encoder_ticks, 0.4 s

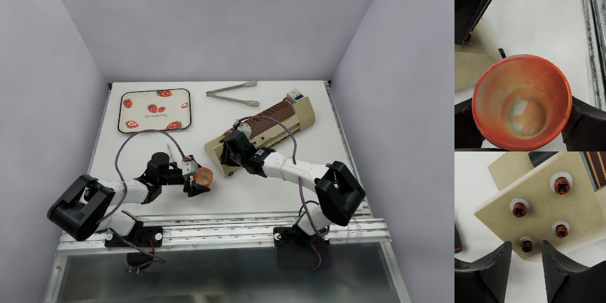R joints 48 86 53 -12 15 42, 281 -28 103, 64 33 -70, 11 -94 -33, 34. L joints -31 77 14 41 49 16, 190 47 88, 14 -96 -23, -99 -14 1, 66. Camera -189 -6 958, 50 -3 -86, -1 -100 3
2590,3028,2647,1912,2216,2527,34,1691,2921,2212,2517,2601,2229,66

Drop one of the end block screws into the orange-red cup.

2589,3031,2646,1912,2216,2526,34,1691,2921,2212,2517,2601,2229,40
